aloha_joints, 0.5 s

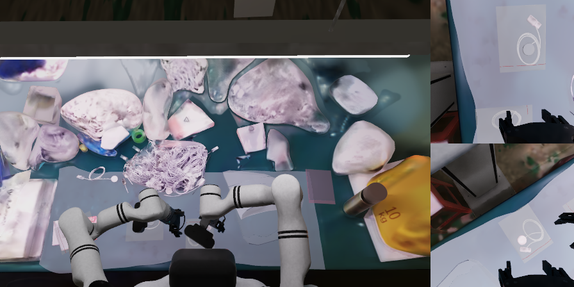R joints 95 87 -154 -90 -84 -71 119, 255 -30 136, -1 0 -100, 52 86 0, 64. L joints -50 -92 128 101 115 86 -341, 269 95 83, 1 -16 -99, 100 0 1, 63. Camera 24 -42 1283, 44 0 -90, -1 -100 0
[-0.865, -1.597, 2.228, 1.760, 2.013, 1.507, -5.943, 0.98, 1.652, 1.524, -2.692, -1.570, -1.465, -1.237, 2.078, 0.99]

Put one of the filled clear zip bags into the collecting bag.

[-0.817, -1.526, 2.220, 1.703, 2.014, 1.533, -5.929, 1.00, 1.696, 1.751, -2.725, -1.360, -1.519, -1.200, 1.771, 1.00]
